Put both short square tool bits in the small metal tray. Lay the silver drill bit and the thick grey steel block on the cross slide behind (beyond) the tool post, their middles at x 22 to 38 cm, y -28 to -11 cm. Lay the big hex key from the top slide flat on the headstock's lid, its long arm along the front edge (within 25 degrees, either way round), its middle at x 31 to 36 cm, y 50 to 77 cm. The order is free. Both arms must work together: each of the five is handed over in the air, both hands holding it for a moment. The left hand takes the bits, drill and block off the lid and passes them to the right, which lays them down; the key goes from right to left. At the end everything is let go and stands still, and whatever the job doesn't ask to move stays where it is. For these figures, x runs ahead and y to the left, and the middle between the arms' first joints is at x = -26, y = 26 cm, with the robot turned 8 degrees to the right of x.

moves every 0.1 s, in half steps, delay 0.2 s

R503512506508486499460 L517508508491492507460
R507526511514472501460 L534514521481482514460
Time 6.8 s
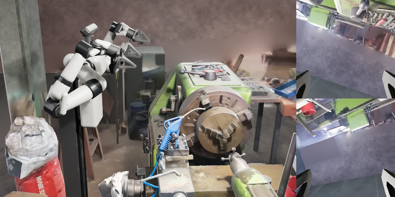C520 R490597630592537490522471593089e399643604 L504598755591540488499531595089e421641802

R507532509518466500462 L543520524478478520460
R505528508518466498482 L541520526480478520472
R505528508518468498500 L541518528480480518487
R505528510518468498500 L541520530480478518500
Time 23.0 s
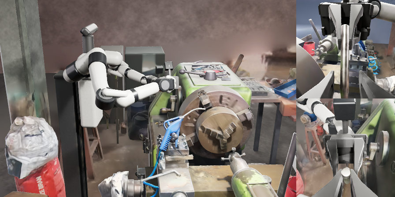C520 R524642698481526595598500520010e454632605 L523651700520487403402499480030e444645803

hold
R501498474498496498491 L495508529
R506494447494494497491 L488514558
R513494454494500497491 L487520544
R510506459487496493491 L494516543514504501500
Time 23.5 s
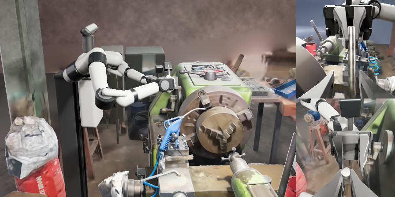C520 R522642694477528593597500524010e453631605 L522650706521485403402501479030e444639804

R502516458479488490491 L507500562523504493500
R506514457481492488491 L510496557525504489500
R503516455479492488491 L512500553531506491500
R501522450472488487491 L519494562535506490500
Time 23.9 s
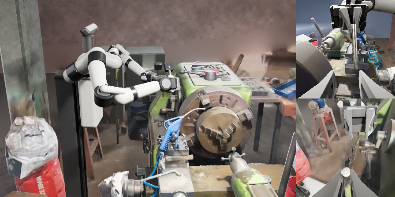C520 R523645686474539588596498529010e453628603 L522649715518495402402509482030e447618807

R504512463481492490491 L519480544525506489500
R502514466481490490491 L521472542525506487500
R499524456472486487491 L518482556531506487500
R504514465481492490491e500464498 L521480544523502488500
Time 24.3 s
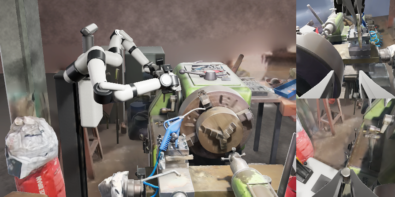C520 R522648679470554579593496538010e452623602 L525649725514512402402516488030e452597804

R502514466481492490491e498462498 L518474538523506488500
R501522454474488487491 L515480551531508489500
R508526443468484483491 L529470567540506482500
R512528442468486483491 L529464563540508480500
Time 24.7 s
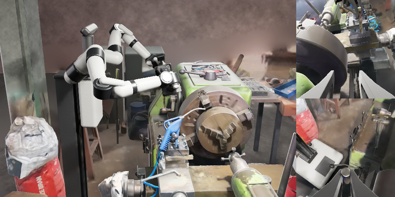C520 R521653671469569565589496546010e453618602 L529645735513529405404526495030e451587800

R520528444470486481491e505468506 L525470562538508482500
R524528445470484481491e509464507 L527468562536508482500
R536526440470488479491 L527468562536508482500
R542522443471488477491 L528468559538508482500
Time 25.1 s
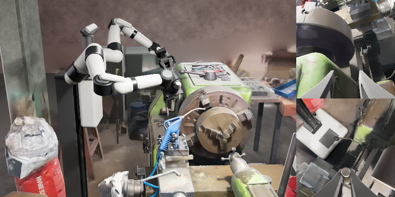C520 R524660659472585544582498557010e453615603 L534639747513552416408538509030e450578796

R525514469485492488491 L516480535523506490500
R531514469487492487491e513480513 L516482533521504492500
R544520457480488482491e520476516 L521486544529506489500
R538514462482494484491 L523484542525504489500
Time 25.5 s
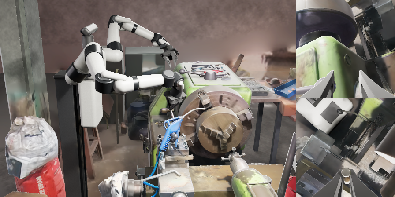C520 R530664650480594529578497563010e455613604 L538635756515566426412543520030e450575794

R539514472486492483491 L518488536521504492500
R550518461482490482491 L519494542525506491500
R548520463484494484491e524490520 L520490540525506489500
R551518466486494483491e524488522 L522490538525504489500
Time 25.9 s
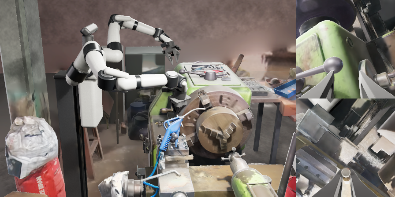C520 R538669641490599513573498568010e458611607 L543632764519576438417546531030e451574793

R556516462482490482491 L524494540525504491500
R559516466486490481491 L526494539523504490500
R555520466486492481491 L526496539525506489500
R552528462484494482491 L526500539525506489500
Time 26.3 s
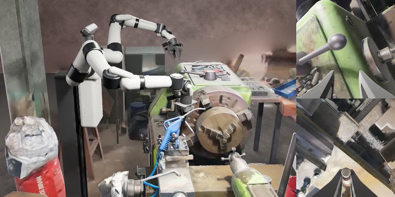C520 R549673633502600501569498572010e463611611 L548629772524584452422546542030e453574792

R549534467486494483491e522512522 L528498537523504490500
R549534469486494483491e522516520 L532498537523504490500
R551532464482496482491 L534500537525504489500
R547532473484496482491 L532502535523504490500
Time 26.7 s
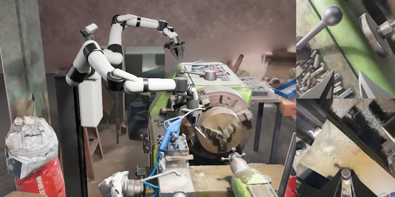C520 R559679624515598489566499575010e467615614 L553629780528590467427542553030e456575791

R541546472484500484491 L534506537523504490500
R541554470484502482491 L540508536525506487500
R535550474486504483491 L536508532523506490500
R526556481488510483491 L536512532523504490500
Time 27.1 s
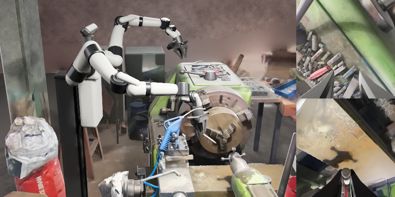C520 R569686617528593476564500577010e470619617 L561629788535592482432538563030e460577790

R522564484488514481491 L542514536527504489500
R515562488488512485491e497554508 L539512530523504490500
R504572504491512487491e495562511 L541512530523504490500
R505574508492518483491 L544514536525504487500
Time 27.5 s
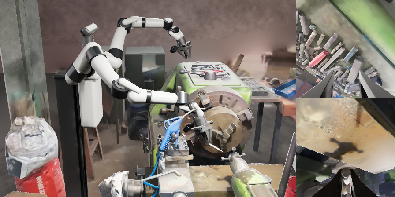C520 R573697611536586464571500571010e470627619 L568632794541591497438531572030e465580788

R502566504490516485491 L539512530523504490500
R502568504491516487491 L540514532523506490500
R502570504491516487491 L544512532523506490500e525530493
R498566502493516489491 L539514526519504490500
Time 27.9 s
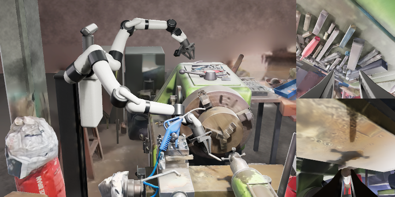C520 R575709611541578453579495561010e470638623 L576634802549587511442523579030e469583786

R499546506497510492491 L524514516512502495500
R503516506 L519516512510502495500
R506494499 L523512510510502495500
R506492495 L521514510508502495500
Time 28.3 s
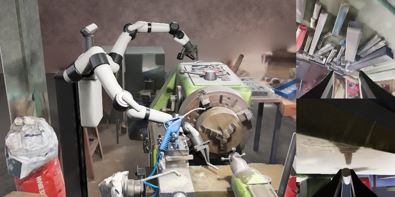C520 R573720613541575448583494556010e471644629 L582637806553583519445516582030e473588785

R506494495 L517516508506502497500
R506494495 L515512504504502496500
R506494495 L514508503506502495500
R504496498 L512506503504502498500
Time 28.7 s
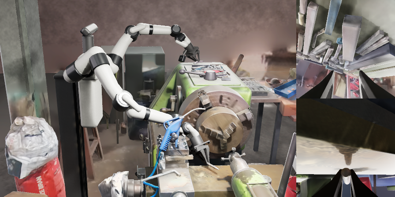C520 R574720612541575448583494556010e471644629 L585639809555580523446514583030e475590784

L512510501504502498500
L512510503504502498500
L510504497
L506502495
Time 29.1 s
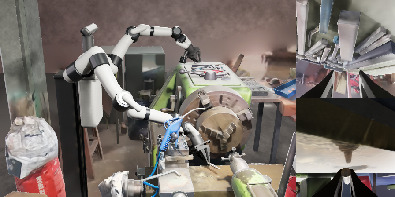C520 R574719612541575448583493556010e471644629 L586641810556579525446512583030e477592783

L506496495
L504496496
L503498494
L503498494
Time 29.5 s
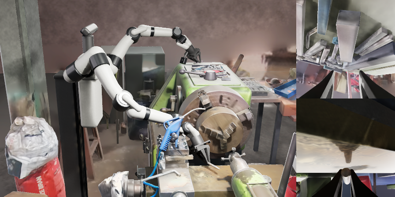C520 R574719612541575448583493556010e471644629 L587641811556579525446512584030e477592783

L504498496
hold
hold
hold
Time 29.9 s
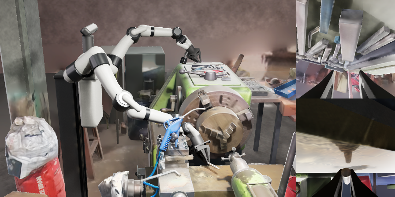C520 R574719612541575448583493556010e471644629 L587641810557578525447512584030e477592783

hold
R500506500 L508514503
R500514500500500502491 L515524506
R498516502502500504491 L510532503
R499514506 L504532500
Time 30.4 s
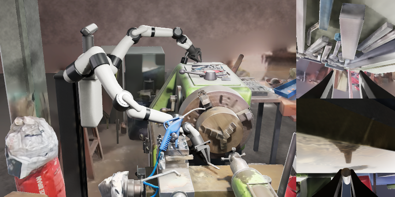C520 R574720611541574447583493555010e472644630 L589642811558577525447512584030e479594782

R501512508502498504491 L502524500
R497514508501496506491 L500518502
R497510506 L500512500
R499510506 L500510500
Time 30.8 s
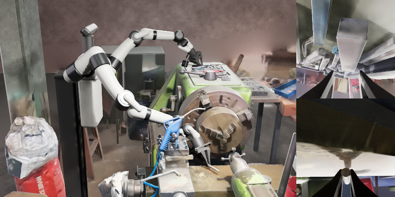C520 R574722611540575448584494555010e473644632 L590647811557579525447512584030e481597781

R498512504 L500514500
R496512504502498504491 L498520500
R497510506 L498518500
R498508504 L498510500
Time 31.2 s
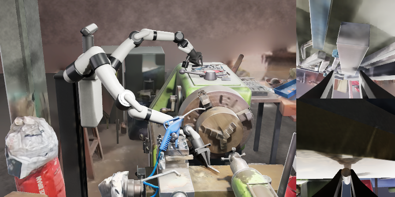C520 R574724612540576448583494555010e474645633 L590649811557578525447512584030e481598781

R498504504 L498504500
R499502506
R498502504
R498504504
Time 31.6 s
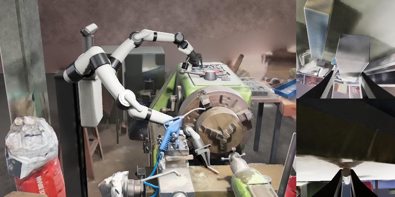C520 R574724611539576448583494555010e474645634 L590650810557579525447512584030e481599781

R498504504
hold
hold
hold
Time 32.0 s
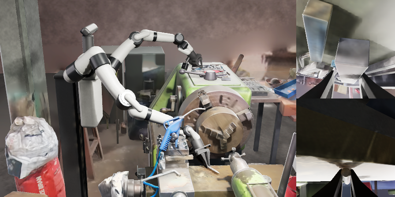C520 R574724612539576449583495556010e474644634 L590651811557579525447512584030e481599781

R500500500500500500535 L500498502500500500469
R500500500500500500535 L500500500500500500469
R498500500500500500528 L500502500500500500480
R498500500500500500508 L500500502500500500480
L500500502500500500480
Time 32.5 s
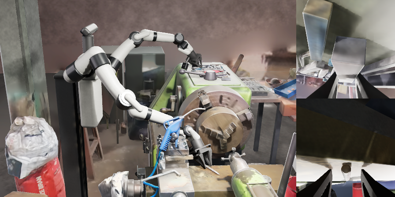C520 R574724612539576449583495556043e474644634 L590651811557579525447512584021e481599781

hold
hold
R500470498500498500500 L498468500496496502490
R500438500500496498500 L496438498492492505490
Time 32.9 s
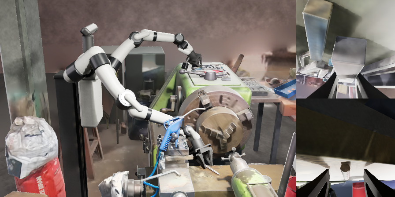C520 R575724612540576449583494556043e473644632 L590651811557579525447512584021e481598780

R500406496505486506500 L493404489488488503490
R497392490510478517500 L488396479486486505490
R498402484508478517500 L468424467487486507490
R499418492507482513500 L457454458490488505490
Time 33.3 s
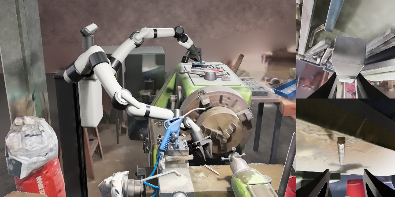C520 R574710614539582458577496564043e470638624 L587637809551584520440518578021e480595780

R496434500510482515500e501468486 L442468446485490508490e412434566
R498458504507488509500e501484494 L463458476490490501490e446474544
R491460507509494509500 L467464477490490497490
R476456521514492517500 L452486463488488503490
